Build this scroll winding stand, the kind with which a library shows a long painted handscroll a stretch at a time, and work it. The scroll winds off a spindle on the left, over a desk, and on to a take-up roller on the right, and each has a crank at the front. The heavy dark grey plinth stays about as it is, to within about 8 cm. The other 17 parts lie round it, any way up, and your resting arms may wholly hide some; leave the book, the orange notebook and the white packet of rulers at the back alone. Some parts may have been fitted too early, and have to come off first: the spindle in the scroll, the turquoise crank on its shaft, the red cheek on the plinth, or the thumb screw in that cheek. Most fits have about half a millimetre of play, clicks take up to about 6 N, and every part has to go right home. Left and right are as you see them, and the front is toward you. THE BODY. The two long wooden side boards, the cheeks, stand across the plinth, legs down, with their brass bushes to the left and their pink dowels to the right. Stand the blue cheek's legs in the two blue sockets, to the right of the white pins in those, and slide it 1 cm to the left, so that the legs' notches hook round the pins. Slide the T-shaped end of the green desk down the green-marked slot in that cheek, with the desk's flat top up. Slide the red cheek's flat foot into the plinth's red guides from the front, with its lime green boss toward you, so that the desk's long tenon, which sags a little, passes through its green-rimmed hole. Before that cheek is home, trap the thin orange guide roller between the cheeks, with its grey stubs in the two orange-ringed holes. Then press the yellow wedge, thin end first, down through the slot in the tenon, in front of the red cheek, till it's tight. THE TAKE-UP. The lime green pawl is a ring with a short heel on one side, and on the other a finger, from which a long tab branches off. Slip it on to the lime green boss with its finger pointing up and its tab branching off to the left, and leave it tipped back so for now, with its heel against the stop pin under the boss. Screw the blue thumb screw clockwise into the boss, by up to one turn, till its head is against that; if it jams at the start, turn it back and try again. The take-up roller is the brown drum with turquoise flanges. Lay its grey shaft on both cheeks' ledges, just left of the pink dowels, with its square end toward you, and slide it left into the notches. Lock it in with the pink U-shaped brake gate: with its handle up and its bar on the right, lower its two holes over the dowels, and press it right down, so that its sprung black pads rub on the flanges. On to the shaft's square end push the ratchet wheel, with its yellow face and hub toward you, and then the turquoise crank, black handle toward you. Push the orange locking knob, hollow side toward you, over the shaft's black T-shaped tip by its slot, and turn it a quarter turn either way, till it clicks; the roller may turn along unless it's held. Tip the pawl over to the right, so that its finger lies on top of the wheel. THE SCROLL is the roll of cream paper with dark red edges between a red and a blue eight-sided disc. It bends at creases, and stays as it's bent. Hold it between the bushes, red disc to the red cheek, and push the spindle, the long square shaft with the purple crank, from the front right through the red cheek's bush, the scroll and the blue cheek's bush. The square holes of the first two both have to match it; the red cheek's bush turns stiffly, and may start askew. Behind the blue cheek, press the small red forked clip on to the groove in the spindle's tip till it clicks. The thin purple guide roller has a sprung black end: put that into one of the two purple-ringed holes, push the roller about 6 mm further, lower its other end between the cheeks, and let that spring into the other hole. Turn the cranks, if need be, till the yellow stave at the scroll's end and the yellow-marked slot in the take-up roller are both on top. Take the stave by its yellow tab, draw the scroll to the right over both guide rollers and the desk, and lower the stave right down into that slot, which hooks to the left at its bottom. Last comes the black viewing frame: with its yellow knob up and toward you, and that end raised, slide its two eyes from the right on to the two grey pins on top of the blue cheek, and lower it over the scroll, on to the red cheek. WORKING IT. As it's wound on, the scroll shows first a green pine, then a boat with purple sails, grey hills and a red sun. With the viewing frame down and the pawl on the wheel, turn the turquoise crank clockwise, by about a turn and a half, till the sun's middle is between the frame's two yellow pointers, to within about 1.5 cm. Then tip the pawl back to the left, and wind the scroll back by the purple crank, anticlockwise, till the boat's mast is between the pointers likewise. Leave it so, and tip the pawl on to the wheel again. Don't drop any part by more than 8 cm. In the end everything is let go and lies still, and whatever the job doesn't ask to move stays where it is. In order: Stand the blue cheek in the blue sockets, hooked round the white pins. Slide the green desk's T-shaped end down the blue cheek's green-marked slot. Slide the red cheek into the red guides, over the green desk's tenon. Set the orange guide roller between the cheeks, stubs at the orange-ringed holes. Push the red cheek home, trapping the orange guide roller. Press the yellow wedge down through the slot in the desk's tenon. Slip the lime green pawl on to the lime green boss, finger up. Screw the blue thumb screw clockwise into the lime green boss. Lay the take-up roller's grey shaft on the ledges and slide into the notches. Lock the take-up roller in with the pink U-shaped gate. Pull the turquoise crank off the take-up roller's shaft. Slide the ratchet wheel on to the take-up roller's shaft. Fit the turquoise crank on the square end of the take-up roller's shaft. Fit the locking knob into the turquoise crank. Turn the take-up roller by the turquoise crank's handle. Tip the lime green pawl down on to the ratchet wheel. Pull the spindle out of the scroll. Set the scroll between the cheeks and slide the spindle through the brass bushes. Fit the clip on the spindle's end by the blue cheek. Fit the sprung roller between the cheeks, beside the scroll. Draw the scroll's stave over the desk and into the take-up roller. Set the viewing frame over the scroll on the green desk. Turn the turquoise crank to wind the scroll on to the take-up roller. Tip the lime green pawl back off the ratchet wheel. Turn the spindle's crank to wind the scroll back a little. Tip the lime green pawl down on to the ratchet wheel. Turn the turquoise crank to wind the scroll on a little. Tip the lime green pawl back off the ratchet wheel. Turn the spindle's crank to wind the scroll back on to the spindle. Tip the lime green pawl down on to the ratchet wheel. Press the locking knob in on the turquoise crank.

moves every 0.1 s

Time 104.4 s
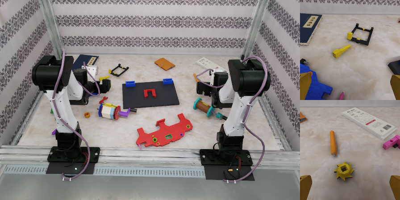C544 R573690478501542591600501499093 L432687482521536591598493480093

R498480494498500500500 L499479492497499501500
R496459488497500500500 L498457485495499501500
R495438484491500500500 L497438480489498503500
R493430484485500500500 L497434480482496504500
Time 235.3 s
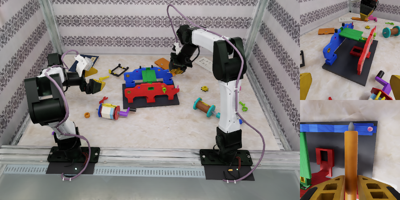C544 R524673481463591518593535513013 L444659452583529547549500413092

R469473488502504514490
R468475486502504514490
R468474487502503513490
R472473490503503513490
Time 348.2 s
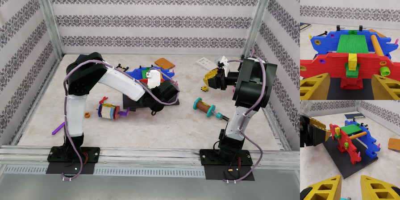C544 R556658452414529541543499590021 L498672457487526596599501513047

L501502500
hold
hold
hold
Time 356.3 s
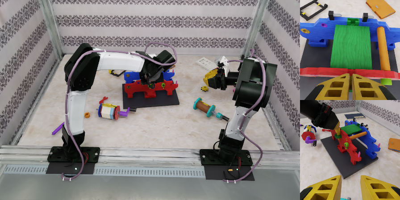C544 R556658452414529541543499590021 L497671468493568573599496513000

L504484498
L503482494
L502485493
L501487493
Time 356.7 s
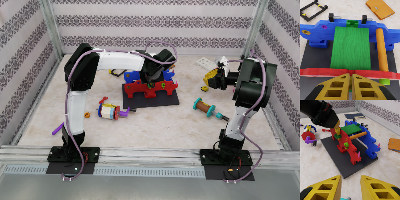C544 R556658452414529541543499590021 L497670468493568573599497513000

L501487495
L502487495
L502486496
L502488496
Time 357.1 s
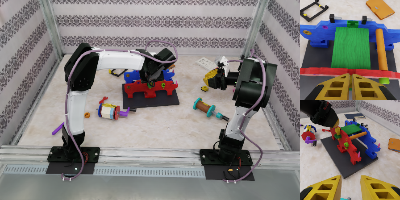C544 R556658452414529541543499590021 L497669467493568573599497513000

L501491496
L499493498
L499493499
L499493500
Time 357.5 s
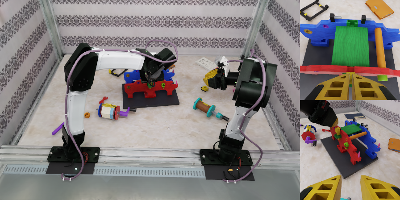C544 R556658452414529541543499590021 L497668466493569572599496513000

L500495501
L500497501
hold
hold
hold
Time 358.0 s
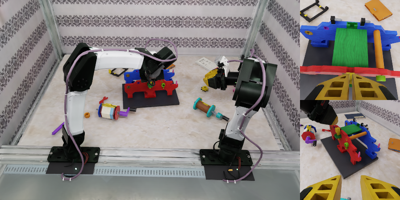C544 R556658452414529541543499590021 L497667466493568573599495513000

R508505501494503496530
R516511501489506491530
R524515502483509487516
R528518502480510485500
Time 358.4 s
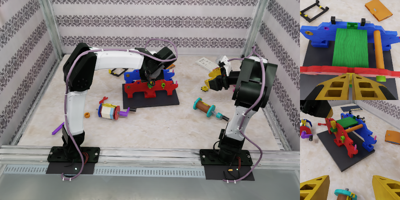C544 R560660453418538543547501588050 L497667467493568573599495514000

R529522501477511485500
R529525499475512486500
R530526498474512485500
R531525498475512485500
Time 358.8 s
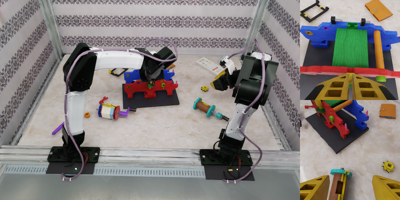C544 R568665454430557542557509582050 L497667467493568573599495514000

R531524499475513485500
R532525498475513485500
R532524497475513485500
R533524497475513484500
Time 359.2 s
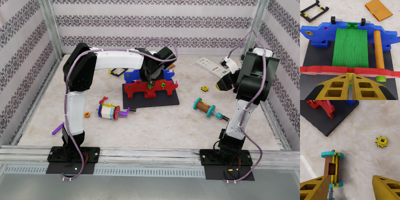C544 R576671455444574536567515573050 L497667467493568573599495514000

R533523496475514484500
R533523496475514484500
R533523496475514484500
R533523495475513483500
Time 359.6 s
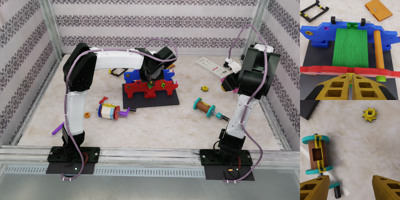C544 R586676456459587526578518561050 L497667467493568573599495514000

R532522495476512483500
R532521494476512483500
R532520494476513483500
R532520494476513482500
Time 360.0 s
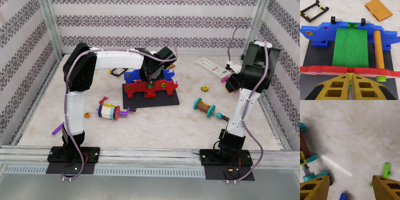C544 R594682456475596512586517548050 L497667467493568573599495514000

R532520493475513482500
R532519492475512482500
R525514491481509486500
R523512490482508487500
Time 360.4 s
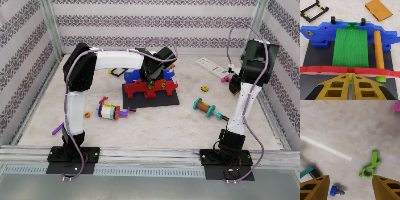C544 R601687457488599497592512537050 L497667467493568573599495514000

R521510490483508487500
R521511493483508487500
R515510492485506490500
R514508491486505491500
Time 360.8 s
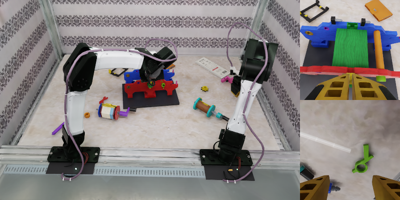C544 R606689457495599488595508530050 L497667467493568573599495514000

R513506491487504492500
R513506492488504492500
R513507492487504492500
R512507491487504492500
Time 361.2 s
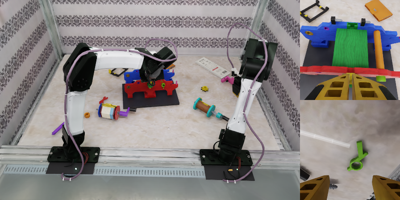C544 R608691457499598483597506525050 L497667467493568573599495514000

R513507492487503491500
R510506491489502493500
R507504491490501494500
R505502491492501495500
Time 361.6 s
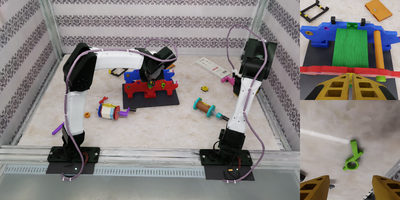C544 R610692457502598479597503523050 L497667467493568573599495514000

R505502492492500496500
R504502493493500496500
R504502493493500497500
R503502494494500497500
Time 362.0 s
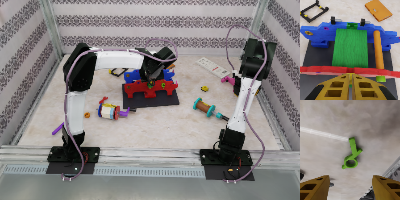C544 R611692456504597475597502523050 L497667467493568573599495514000

R502501495496500498500
R501500497
hold
hold
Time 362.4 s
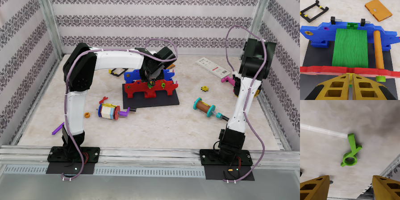C544 R611692455505596472597501522050 L497667467493568573599495514000

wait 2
R504510502503499500500
R508520504505498500500
R510528504506498500500
R511531505506497499500
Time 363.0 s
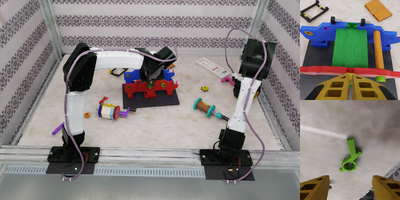C544 R612696455506596474597500523050 L497667467493568573599495514000

R511525506506498499500
R507520502504498500500
R503515497501499501500
R500513493
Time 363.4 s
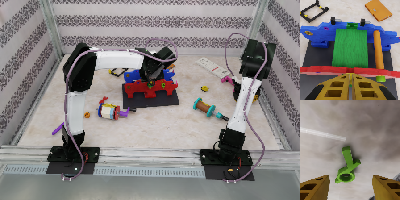C544 R613700455506597475597500523050 L497667467493568573599495514000

R500512492499499502500
R499512491499499502500
R500510492499500502500
R499511491498500502500
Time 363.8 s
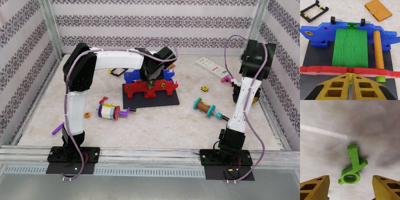C544 R612702452505596472597501523050 L497667467493568573599495514000

R500510492
R500509493
R501508494
R501507496
